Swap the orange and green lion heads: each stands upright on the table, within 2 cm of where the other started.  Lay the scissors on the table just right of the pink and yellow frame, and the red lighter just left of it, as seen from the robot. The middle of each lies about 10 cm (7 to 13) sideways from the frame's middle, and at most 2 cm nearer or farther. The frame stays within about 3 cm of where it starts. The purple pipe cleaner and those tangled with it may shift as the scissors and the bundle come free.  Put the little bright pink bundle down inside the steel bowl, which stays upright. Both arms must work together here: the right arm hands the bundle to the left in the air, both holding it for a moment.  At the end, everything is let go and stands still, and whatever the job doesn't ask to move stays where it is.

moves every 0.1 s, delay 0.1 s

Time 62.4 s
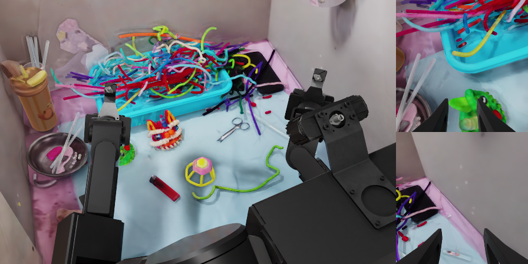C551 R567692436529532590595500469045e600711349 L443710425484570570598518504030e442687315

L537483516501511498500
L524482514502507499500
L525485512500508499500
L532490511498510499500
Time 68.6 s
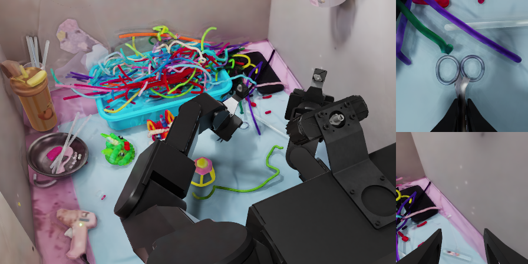C551 R567692436529532590595500469045e600711349 L520731438538586535568500427010e467679352

L499489488502499496500
L502478485503501495500
L496469490505500497500
L496473498505500498500
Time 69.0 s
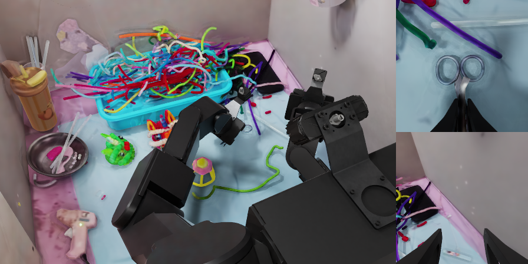C551 R567692436529532590595500469045e600711349 L521726434540584536569498428010e466682349

L499485499504501498500
L498495499
L497496498
L496496498
L496496498
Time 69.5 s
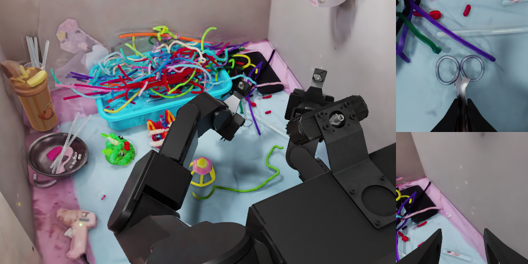C551 R567692436529532590595500469045e600711349 L522723434541583538568499427010e464682347

L496498499
L498499500
hold
hold
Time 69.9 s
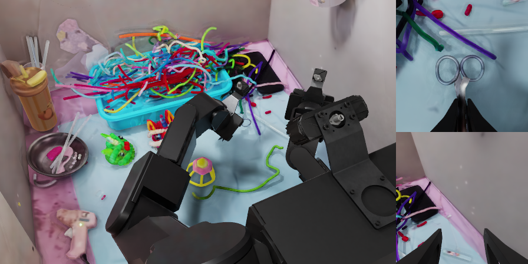C551 R567692436529532590595500469045e600711349 L520723434541583538569500427010e463683346

L500499490500501500500
L501500479499502501500
L503505470498503502500
L505506471498503503500
L507504475499502502500
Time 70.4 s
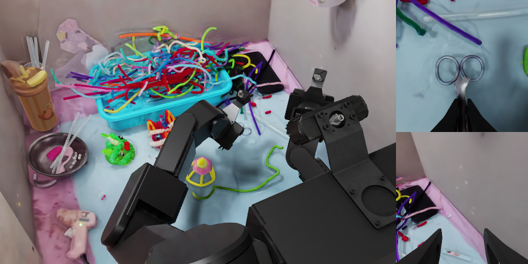C551 R567692436529532590595500469045e600711349 L520724424540585535567499426010e461686341

L507502480499502502500
L504503487499502502500
L503505492
L502508493
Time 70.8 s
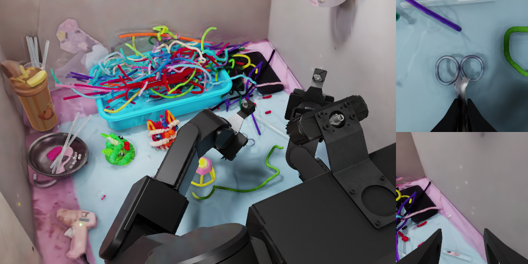C551 R567692436529532590595500469045e600711349 L522724419540585534566499425010e461689336

L502511491
L501511491
L501508493500501502500
L501506495
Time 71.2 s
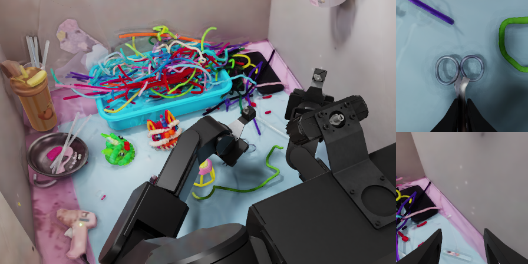C551 R567692436529532590595500469045e600711349 L523727416540585533566498425010e461690335

L500508497
L500509499
L499509499
L498508499
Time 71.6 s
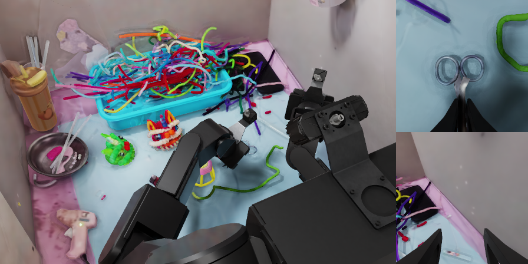C551 R567692436529532590595500469045e600711349 L523728415541585534565499424010e461691334

L498508498
L498508498499501502517
L498508499499501502517
L497508499498500502512
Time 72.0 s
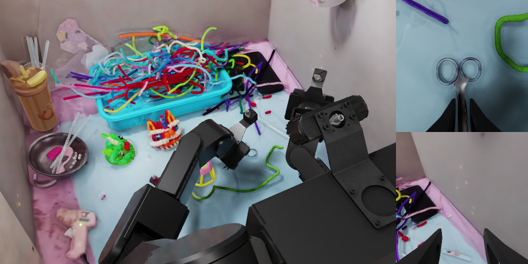C551 R567692436529532590595500469045e600711349 L523729415541585534565499424024e461691334

L497505500
hold
hold
hold
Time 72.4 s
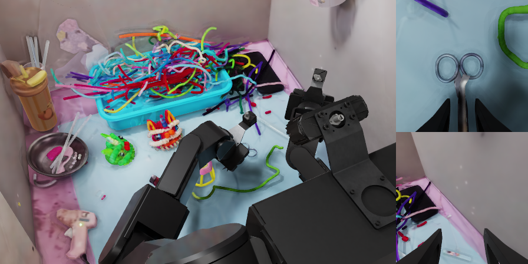C551 R567692436529532590595500469045e600711349 L523730415540586533565499424026e460691334

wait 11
L500492501502500499500
L501485500503500497500
L500470500504500496500
L500459501504500495500
L499448503505500496540
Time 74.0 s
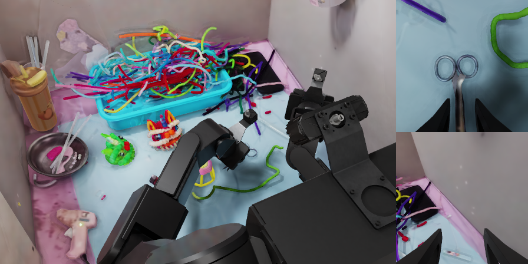C551 R567692436529532590595500469045e600711349 L523724414543584533564498423026e459690334

L499443504504500498540
L500448504504500498530
L501456503504500498511
L503474501503500498500
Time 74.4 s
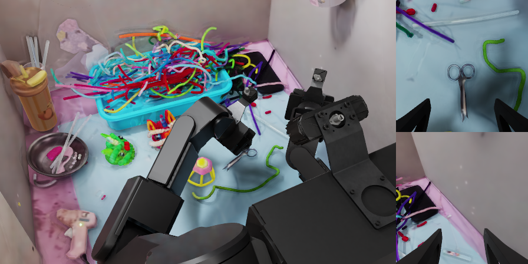C551 R567692436529532590595500469045e600711349 L522707415542584535565499424070e457687336

L505486500503500498500e495494504
L504494499e496496502
L501495498
L500497498
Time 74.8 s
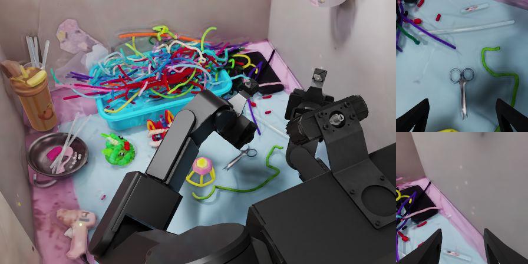C551 R567692436529532590595500469045e600711349 L523704416543583536565499424070e456685338

L500497498
L500498499
hold
hold
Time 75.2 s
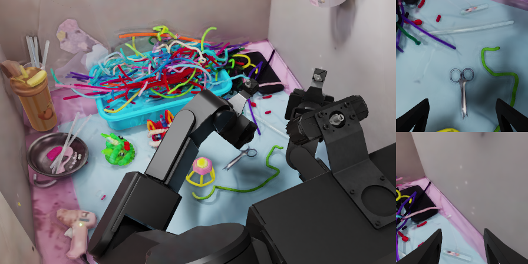C551 R567692436529532590595500469045e600711349 L522703416543582537565500424070e456685337

hold
hold
hold
hold
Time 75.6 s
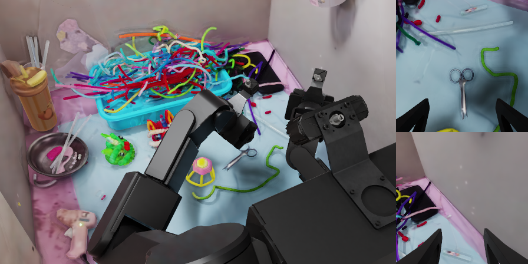C551 R567692436529532590595500469045e600711349 L523703416544582537565500424070e456685337

hold
hold
hold
hold
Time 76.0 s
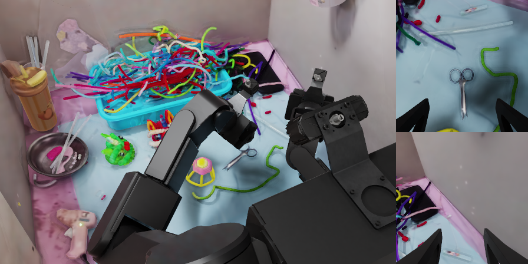C551 R567692436529532590595500469045e600711349 L523703416544582537565500424070e456685337

hold
hold
hold
hold
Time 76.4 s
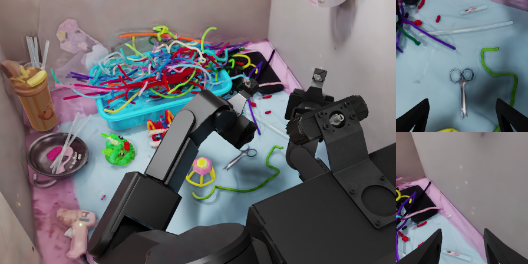C551 R567692436529532590595500469045e600711349 L523703416544582537565500424070e456685337

done
